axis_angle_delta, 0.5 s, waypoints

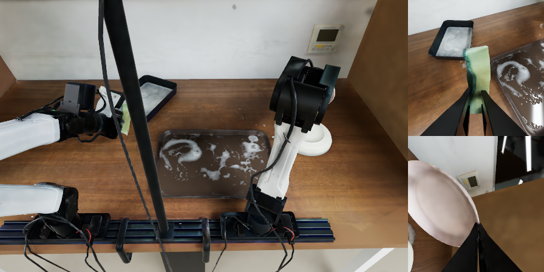R 420 -485 235, 85 -53 0, -13 -21 97, 2. L 284 154 145, 69 -30 -65, -40 -92 0, 17. Camera -318 -102 693, 71 -1 -71, -1 -100 0

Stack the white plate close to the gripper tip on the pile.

right position: -2.2 -1.7 -4.0; rotation: -0.97 0.13 -0.20 16.2; gripper: 0.0
left position: 0.0 0.0 0.0; gripper: 0.0
